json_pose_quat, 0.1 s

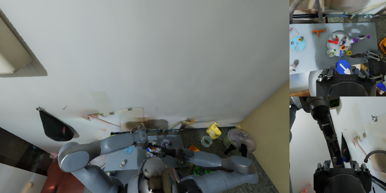R 287 -33 344, 20 98 5, 95 -18 -27, 59. L 290 -9 348, 8 -22 -97, -11 -97 21, 42. Camera -41 38 1313, 70 -3 -72, -5 -100 -1
{"right": {"position": [0.287, -0.033, 0.344], "rotation": [0.530, -0.589, -0.358, -0.494], "gripper": 0.059}, "left": {"position": [0.290, -0.009, 0.348], "rotation": [0.110, 0.991, -0.051, 0.048], "gripper": 0.042}}

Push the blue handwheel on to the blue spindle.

{"right": {"position": [0.287, -0.025, 0.345], "rotation": [0.532, -0.589, -0.358, -0.492]}, "left": {"gripper": 0.027}}
